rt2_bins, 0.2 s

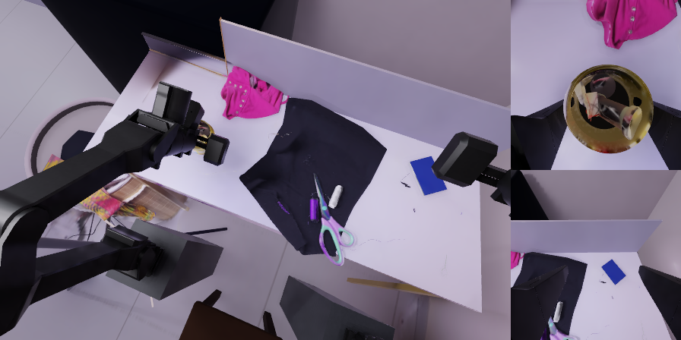R 353 -256 278, 74 -1 -67, -1 -100 0, 86. L 304 249 52, 50 0 -87, 0 -100 0, 69. Camera 99 20 627, 30 11 -95, 37 -93 0

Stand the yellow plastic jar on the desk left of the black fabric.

0 128 128 128 128 128 128 0 128 128 125 128 128 128 74
